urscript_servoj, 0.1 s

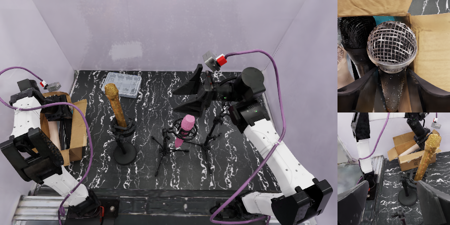R joints 21 79 78 17 -69 27, 257 -23 432, -2 100 8, 98 3 -21, 71. L joints 31 105 90 -54 19 16, 364 467 129, 46 -11 -88, 14 -97 19, 43. Camera -82 4 899, 53 0 -85, 1 -100 1
servoj([0.3714, 1.3760, 1.3614, 0.2892, -1.2026, 0.4686]) # right
rq_move(44) # right
servoj([0.5343, 1.8348, 1.5746, -0.9403, 0.3351, 0.2818]) # left
rq_move(128) # left

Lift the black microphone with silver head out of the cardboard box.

rq_move(42) # right
servoj([0.5299, 1.8386, 1.5417, -0.9194, 0.3233, 0.2830]) # left
rq_move(131) # left
